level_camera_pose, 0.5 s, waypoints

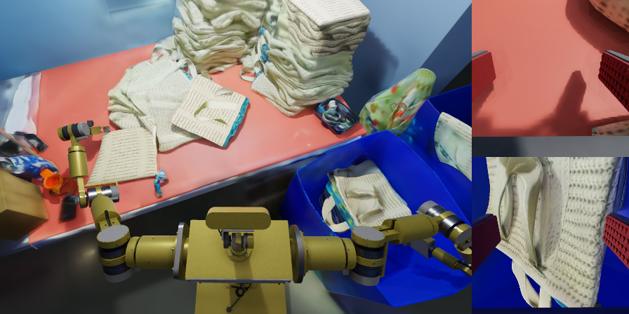R 807 1344 302, -24 70 67, 23 71 -66, 82. L -789 1160 812, -9 79 61, 99 4 10, 81. Camera 1192, -2 88 47, 100 2 0
R702836326476570567523571434082 L303790453491579561599504510081

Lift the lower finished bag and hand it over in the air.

R702836326476570567523571434083 L312790427504587549599504484083
